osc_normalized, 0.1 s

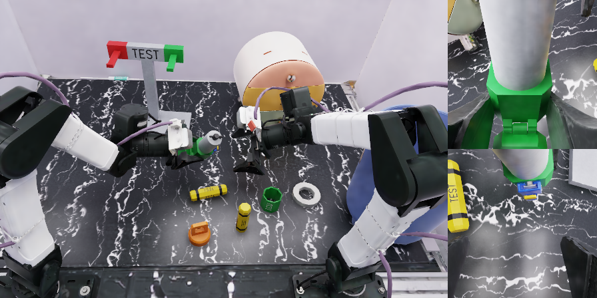R 311 -89 109, 12 90 -42, 94 4 34, 87. L 324 5 98, 21 -96 -19, -87 -10 -48, 46. Camera -254 -10 708, 69 -6 -72, -2 -100 6

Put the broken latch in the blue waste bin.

[0.002, 0.004, 0.004, 0.003, -0.011, 0.010, -0.99, 0.000, 0.000, 0.000, 0.000, 0.000, 0.000, 0.20]
